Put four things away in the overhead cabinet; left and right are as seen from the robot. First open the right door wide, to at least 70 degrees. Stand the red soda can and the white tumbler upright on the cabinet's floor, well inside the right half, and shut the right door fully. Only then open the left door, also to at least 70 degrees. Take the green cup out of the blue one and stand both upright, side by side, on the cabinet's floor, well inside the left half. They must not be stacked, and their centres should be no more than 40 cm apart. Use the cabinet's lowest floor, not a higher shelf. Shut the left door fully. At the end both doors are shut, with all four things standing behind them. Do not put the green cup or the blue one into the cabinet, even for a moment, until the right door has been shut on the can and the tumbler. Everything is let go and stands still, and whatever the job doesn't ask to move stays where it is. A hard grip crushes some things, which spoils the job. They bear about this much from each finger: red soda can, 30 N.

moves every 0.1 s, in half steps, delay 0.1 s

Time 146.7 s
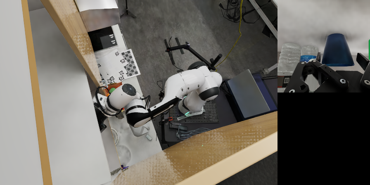C570 R427727281432564465545499411087e583703336

hold
hold
R500502503
R500502503
hold
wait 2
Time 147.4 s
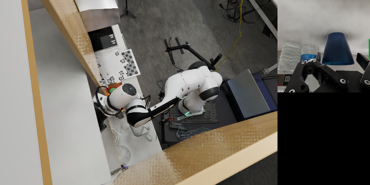C570 R427727281432564465545499411087e584702336

hold
hold
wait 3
R524492512
R549486524
R573480536
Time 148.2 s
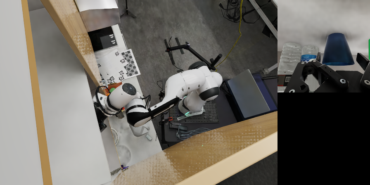C570 R428726282432565464545498411087e585702335

R592482546
R604486541
R611490537
R601496527
R601500521504502501460
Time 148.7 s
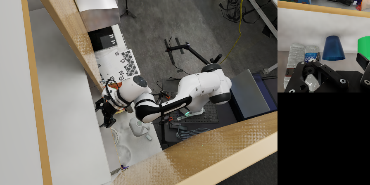C570 R442720287433565464545497411087e600701330

R602502517503500503460
R605500514503500503460
R584504511501500501460
R587502510501500501460
R588502509500500503460
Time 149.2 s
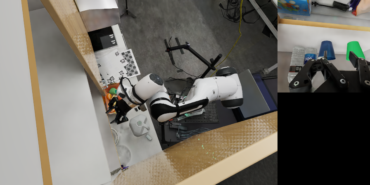C570 R458717289433565465545499410053e617702325

R595500507500498503460
R578502508500498503460
R582502506500498503469
R585502506500498503478
R594500506500498503487
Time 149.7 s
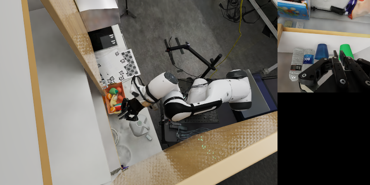C570 R473715290433566466544499410008e631706323

R575502505e574532504
R579500504e575536505
R582500504
R589500505497502500500
R572502505
